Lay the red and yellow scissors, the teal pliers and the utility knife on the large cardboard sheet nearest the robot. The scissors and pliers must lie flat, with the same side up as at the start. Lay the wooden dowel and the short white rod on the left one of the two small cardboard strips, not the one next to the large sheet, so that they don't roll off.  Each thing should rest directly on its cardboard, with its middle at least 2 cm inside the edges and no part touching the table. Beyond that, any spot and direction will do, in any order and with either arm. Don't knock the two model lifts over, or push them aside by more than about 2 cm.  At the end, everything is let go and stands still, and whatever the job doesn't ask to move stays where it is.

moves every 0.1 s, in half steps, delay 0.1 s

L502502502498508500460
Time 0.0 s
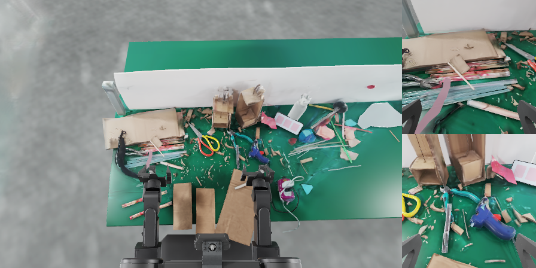C563 R565781352500537593600502499099e576791235 L449781351499538593600502500099e437791235

L502502504494514500460
L495506508492524505460
L495506514490530505470
L488506521487536509485
L494506526485544509500
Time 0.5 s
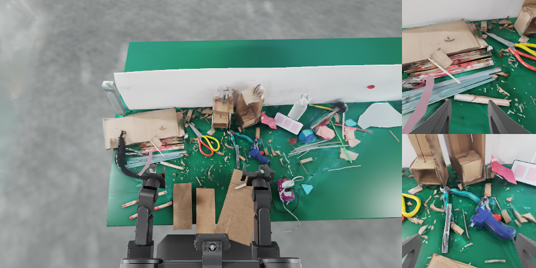C563 R566781352500537593600502499099e576791235 L453784351521545587597498478035e428787238

L488514525483546515500
L494518526483550515500
L496520524483550517500
L492522526485548519500
L494522526485550517500
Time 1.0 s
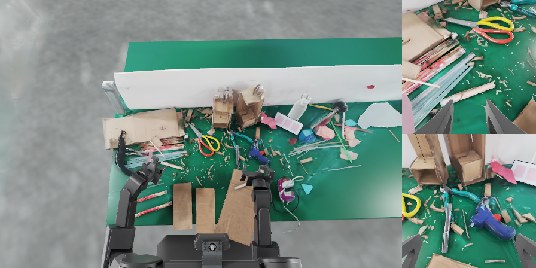C563 R566781352500537593600502499099e576791235 L456786355552559562576500435033e407776254

L492524526485550519500
L488524527486548523500
L490524527486546521500
L492522528488546521500
L490522525490548523500
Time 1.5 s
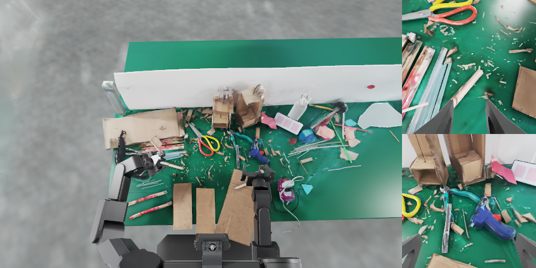C563 R566781352500537593600502499099e576791235 L459791358564572525535501406033e401761277

L496520526492548522500
L502522528494546522500
L518518523495546518500
L522512524497544514500e525382598
L503516518503540520500
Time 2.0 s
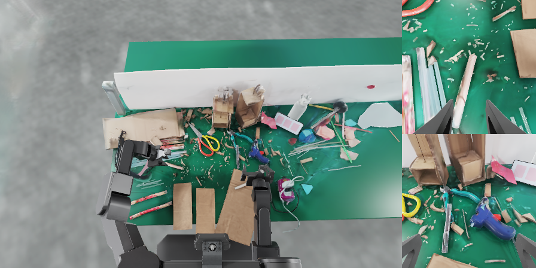C563 R566781352500537593600502499099e576791235 L460798362555583494491500400033e408746300

L495526514505534520500
L500544500499518512500
L503548492495508508500
L504524500e513486513
L496512498e505486508
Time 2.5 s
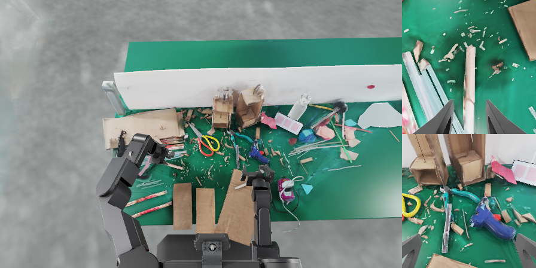C563 R566781352500537593600502499099e576791235 L460805364547587486473500404033e413731312

L491494507504502506500
L495490512
L499490508
L499490508
L499490508
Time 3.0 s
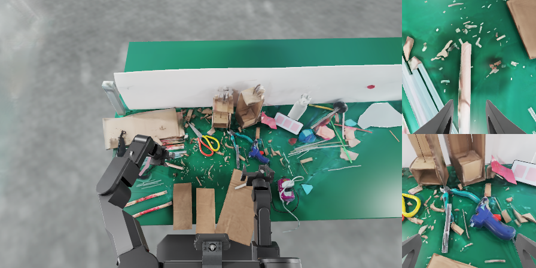C563 R566781352500537593600502499099e576791235 L459807363545588486472499404033e413730313

L500494506
hold
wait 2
L508516497
L516532495
L521544491
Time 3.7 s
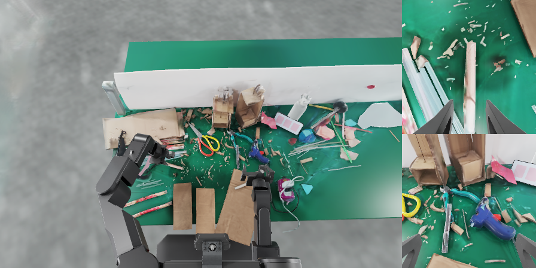C563 R566781352500537593600502499099e576791235 L459806365545589488472501404033e414730313

L527558484494502498500
L518556479492502499500e527512510
L505546482494500504500
L499532490
L502524494
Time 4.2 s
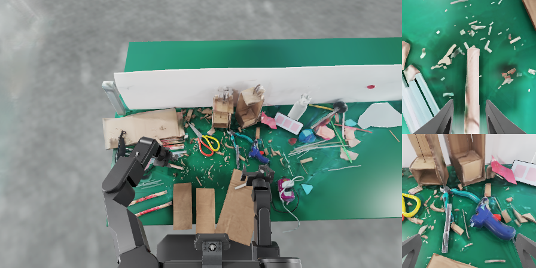C563 R566781352500537593600502499099e576791235 L463814364546588487471501404033e418732315

L505524490
L505526490
L503524488496500500466
L503520488496500502466
L503518488496500502481
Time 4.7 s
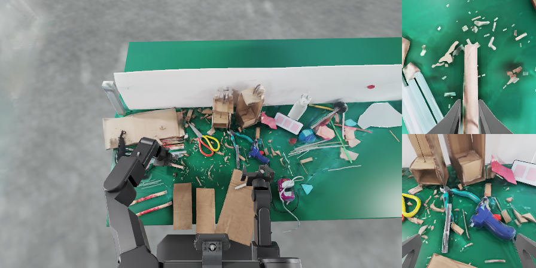C563 R566781352500537593600502499099e576791235 L463815365546588488471502404016e419732315

L503518488496500500486
L503518488496500502486
L503518486496500502486
L503504488
L503490488
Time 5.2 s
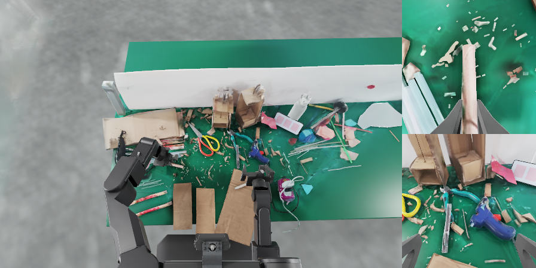C563 R566781352500537593600502499099e576791235 L463815365546588488472501404015e419732315

L503468490
L506446494
L500438504e468468494
L493440508e470462498
L483460509504500504490
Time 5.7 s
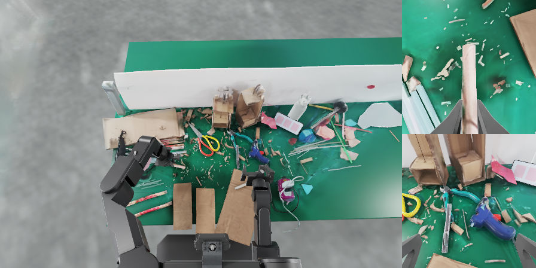C563 R566781352500537593600502499099e576791235 L465808363546587485472498404015e416730314

L492480503
L496494500
L496496500
L496496500
L494496500
L494496500
L496496500
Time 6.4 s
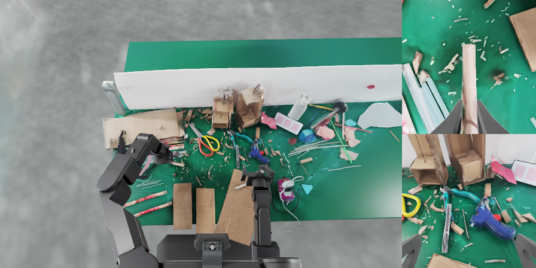C563 R566781352500537593600502499099e576791235 L464804364545588486472499404015e415727314

hold
hold
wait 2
L505498482502506500490
L511498465502510500490
L520500441500516498490
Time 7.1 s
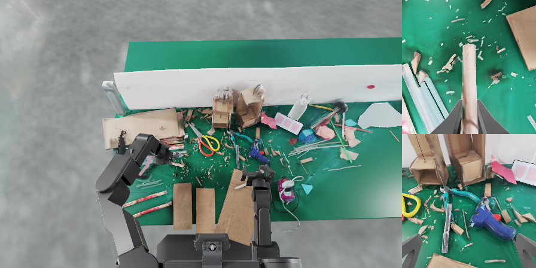C563 R566781352500537593600502499099e576791235 L464803362544589486470500405015e413727313

L528508422498520498490e471508478
L535508402496526498490e469504478
L526508392500530504490
L541502377498532498490
L544510361496538500490
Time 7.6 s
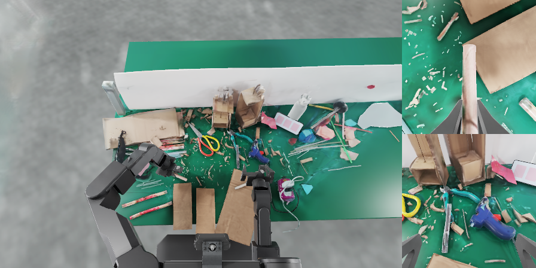C563 R566781352500537593600502499099e576791235 L471801343542588479453501412015e405728308

L545506367496536500490e489502491
L543504377498534498490e494494498
L523522399500530502490
L523530425502522500490
L516548449498512500490
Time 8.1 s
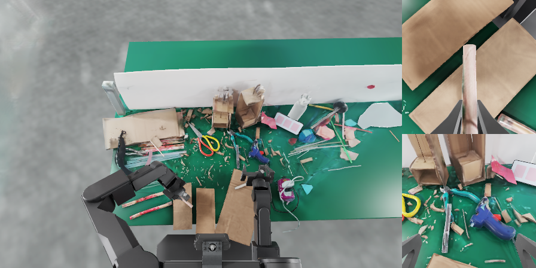C563 R566781352500537593600502499099e576791235 L480803316535588468432501427015e403730305

L511560461494508500490
L507548480e518516505
L511536491e519506513
L506522496
L507508511
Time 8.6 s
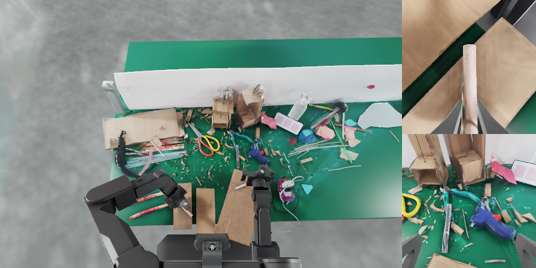C563 R566781352500537593600502499099e576791235 L479813309534587465429499430015e404735304

L509504509
L509504509
L509504509
L509504509
L506504506
L502504502
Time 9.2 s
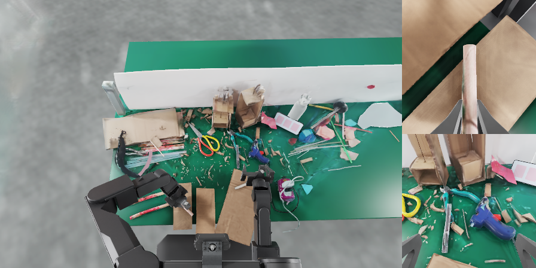C563 R566781352500537593600502499099e576791235 L480813310534588465429499430015e405735305

hold
hold
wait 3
R500502498498492500460 L500500500500500500514
R498504496494484500460 L500500500500500500512
R508508495490476495460 L500484500500500500510
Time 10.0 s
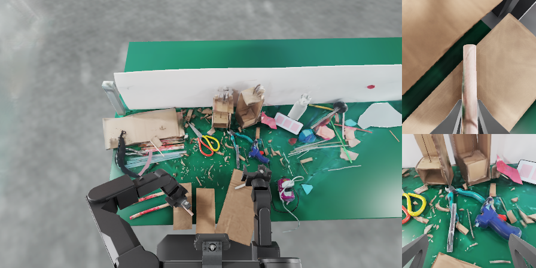C563 R563781352495538592600504504074e578790235 L481813310533588465429499430020e405735305

R512508495490468493468 L500468500498500498500
R521514491487462491483 L494436502494494494500
R521516491483456489500 L484416501495490492500
R524514498485452485500 L443434506500470494500
R520514499485450487500 L415454508498448494500e397450419
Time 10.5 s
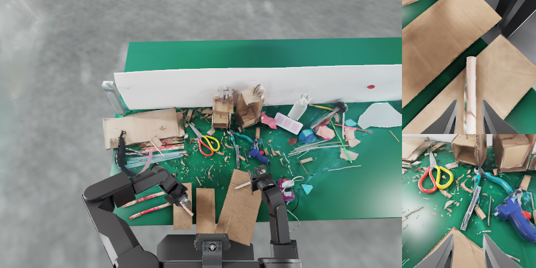C563 R561784347463549579591504541030e598783238 L481802310539585464434499425025e401729303

R518522497483450483500 L394476499496442496500
R512524495483448483500 L398480491496440496500
R512524495485448481500 L405484481496440494500
R516524497487450479500 L403482481496442494500
R514524497487450481500 L405478483496442494500
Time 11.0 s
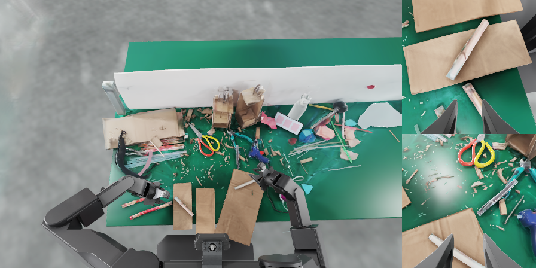C563 R561787344437563546559501580030e618768252 L457796314555583490482500402025e379718281

R514524497489450479500 L407478487498440494500
R516522497492452477500 L405480485498440494500
R516522497492452477500 L403482483498442494500
R514520497493450479500 L409480484500444494500
R514520499498450478500 L411480484500444496500
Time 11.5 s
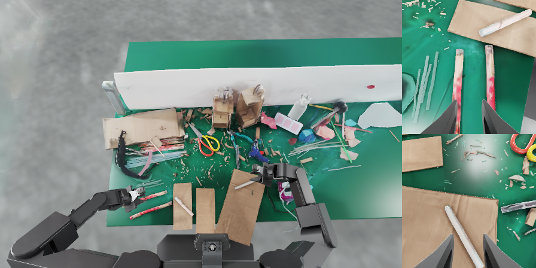C563 R561792340435576508512500599030e623755271 L434792316557579523537500407025e369706259

R510518499499454480500 L425482483498454496500
R498518496499454482500e497432574 L437486480498462498500
R488530497501460486500e501422568 L455492481498470498500
R502526494503464486500 L470498474496480498500
R513532493503482490500 L486500477496490498500
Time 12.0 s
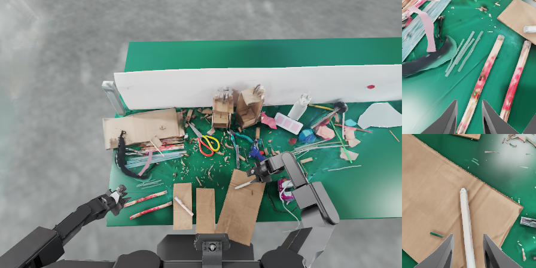C563 R562799338450585485471500596030e621743289 L417788317546576546569502428025e367697248

R499534492500494498500 L496500478
R496522496e501482510 L499500480
R491512489e503482510 L499500480
R512504497498496494500 L499500480
R515492509 L499500488
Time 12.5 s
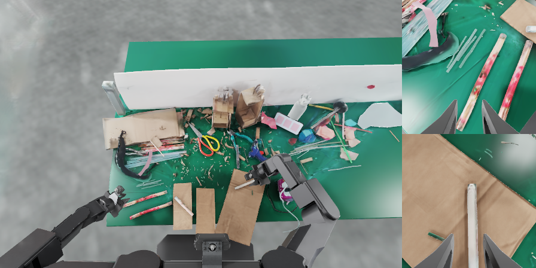C563 R561805336452586481465501594030e621740292 L416788315546576546571501429025e367696247

R512494507 L500500494
R512498501 L500500496
R508498501
R504498500
hold
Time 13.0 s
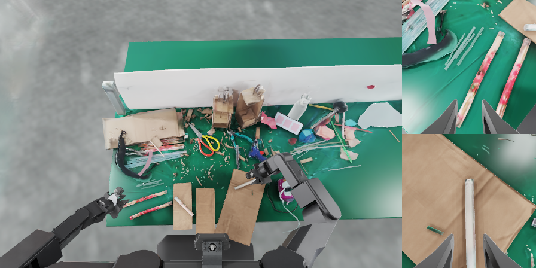C563 R563805338453586482465501594030e621739292 L416788314545576546571500429025e367695247

hold
R494516498
R486532497500498500500
R481542491
R473546488498496502500e484492521
R469540488498494504500e484490525
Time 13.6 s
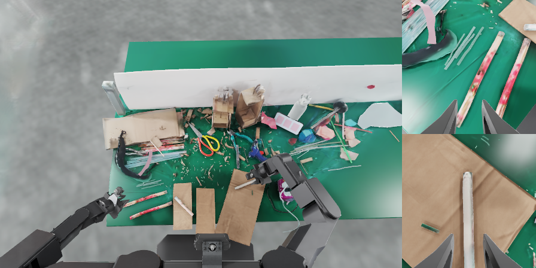C563 R562809338453587484466499594030e621739292 L416788314546576546571500429025e367695247

R487530487496494498500
R489514507
R486510505
R482510501e489492517
R480512501e487488519
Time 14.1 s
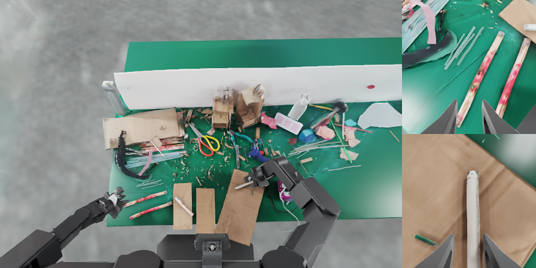C563 R562815336453587482465500594030e620737294 L416788314546576546571500429025e367695247

R490508499498496500469
R492508499498498500469
R492506499500500498484
R488506499500498500489
R488506499500498502489
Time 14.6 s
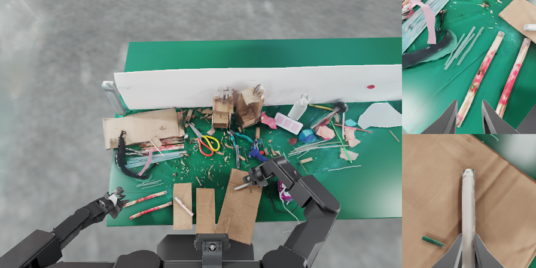C563 R561815337453586482464500593011e619735296 L416788314546576546571500429025e367695247

R488506499500498500489
R488492499
R488478499
R488456499
R490436503
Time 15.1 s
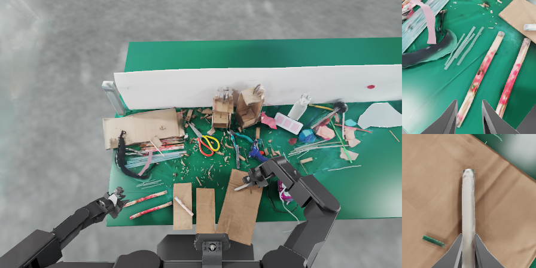C563 R561814335455587480463503593011e619734297 L416788314546576546571500429025e367695247

R497432512506500504490e520456501
R507438513e520448503
R518468503
R508492495
R504502494
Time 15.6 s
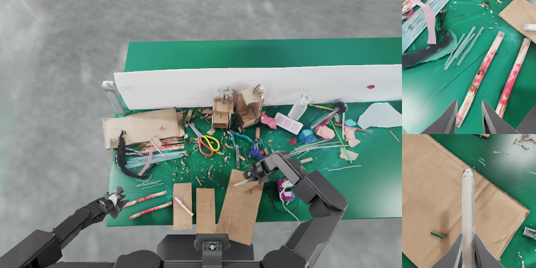C563 R559802338453586482464500593011e622728297 L416788314546576546571500429025e367695247

R504500494
R504502494
R504500494
R504500494
R504500496
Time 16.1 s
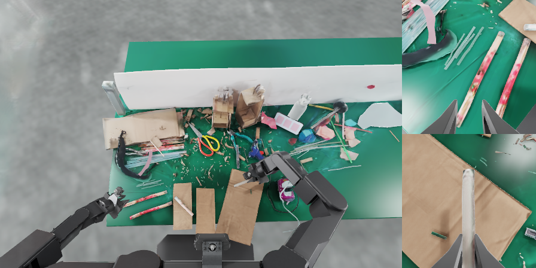C563 R559802337453586482463500593011e622728297 L416788314546576546571500429025e367695247

hold
hold
hold
R478500496500508500490
R456500493500518500490
R433506485500524500490
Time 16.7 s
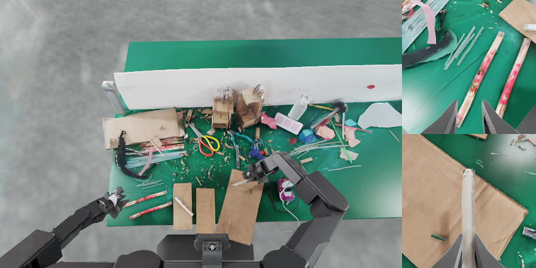C563 R557801338452587485469499595011e622728296 L416788314546576546571500429025e367695247

R417508476498530500490
R396510467498534500490
R374506461498538504490
R349504453498540506490
R323496449497542508490
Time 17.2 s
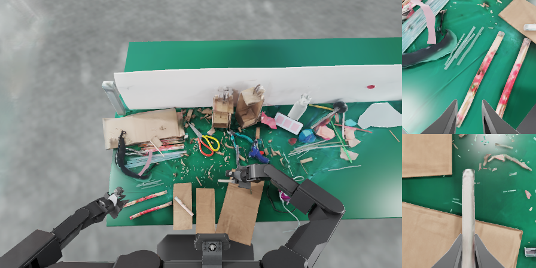C563 R538803337454589506511498599011e619737294 L416788314546576546571500429025e367695247

R313488447499542512490
R319482453501544512490
R329484454499544512490e358624494
R331486456499544512490e339616487
R352500462497538512490
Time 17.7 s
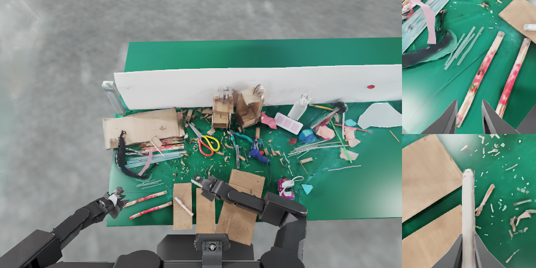C563 R501803329462588530556496583011e596761295 L416788314546576546571500429025e367695247

R378516469495530508490
R435548483494520502490
R463568483494506500490
R491558491496504498490
R494542496
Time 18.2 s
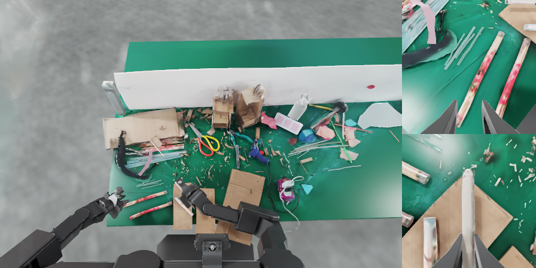C563 R482809325464586537571500570011e573774291 L416788314546576546571500429025e367695247

R488518495
R488508495
R486504493
R486502493
R486502493
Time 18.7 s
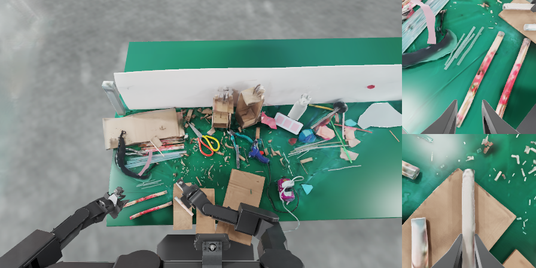C563 R482813326466586537572499569011e573775290 L416788314546576546571500429025e367695247

R486500493
R490500495
hold
hold
hold
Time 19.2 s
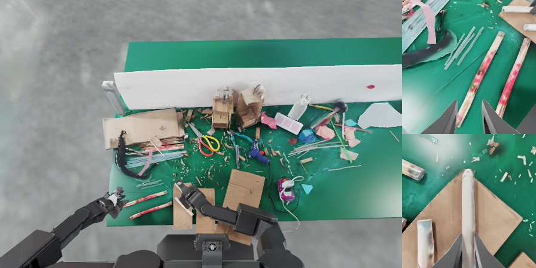C563 R481813325465586536572500570011e572775290 L416788314546576546571500429025e367695247

hold
R498500498500500500514
R500500500500500500513
R500500500500500500510
hold
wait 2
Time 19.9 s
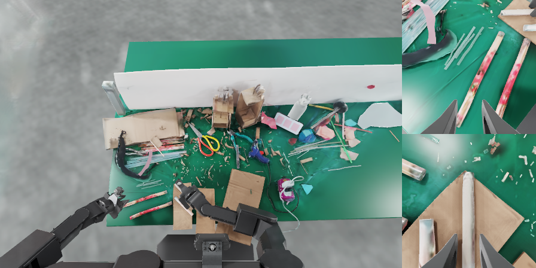C563 R480813325465586536572500570023e572776290 L416788314546576546571500429025e367695247

R500486500
R500472500502500502500
R501442510506500506525
R505422516507500509525
R528428560510502507513
R553440602510506505500
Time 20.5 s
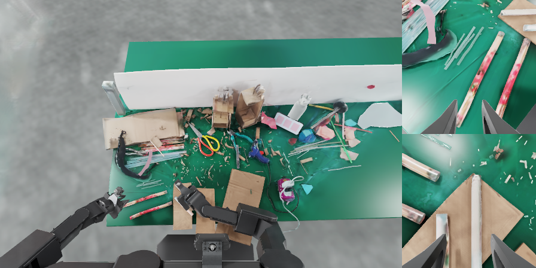C563 R479806323462586534570503571047e573774291 L416788314546576546571500429025e367695247

R585468634508512499500
R594488641504514494500
R596494643503514492500
R592490643502514494500
R596490645504516496500e532458528
